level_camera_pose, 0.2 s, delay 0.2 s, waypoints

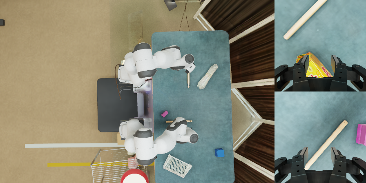R 372 1879 -253, -11 99 10, -67 -15 73, 43. L 380 1886 273, 1 100 0, -67 0 -74, 42. Camera 1995, 0 100 3, 100 0 0
R593970187489599510433485573043 L595972318501600500433500426042

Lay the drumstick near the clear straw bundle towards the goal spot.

R589957175465594500406465497043 L614975303500600500401500485042
